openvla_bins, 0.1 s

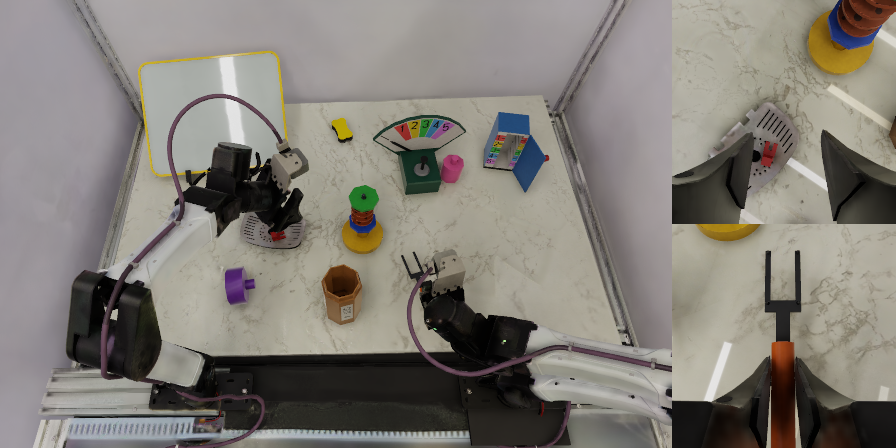R 188 145 941, -24 -46 86, 95 -27 12, 18. L -94 -37 958, 65 -9 75, 58 71 -41, 54. Camera 963, -3 -50 -87

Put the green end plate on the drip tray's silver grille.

128 128 128 128 128 128 1 141 121 120 131 124 117 229
